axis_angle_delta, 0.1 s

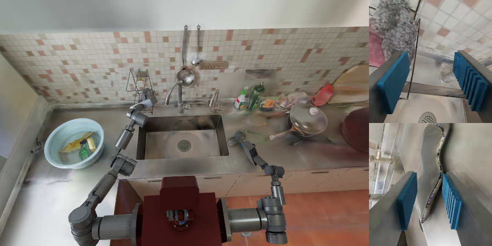R 515 -437 237, 84 20 -50, -38 -44 -81, 26. L 748 166 449, 79 -24 -57, 5 -89 45, 44. Camera -97 -2 1413, 56 -3 -83, -5 -100 1

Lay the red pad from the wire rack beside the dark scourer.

right position: -0.7 -0.2 0.5; rotation: -0.14 0.77 -0.62 0.1; gripper: 6.5
left position: 0.0 0.0 0.0; rotation: -0.94 0.16 0.29 0.1; gripper: 4.4
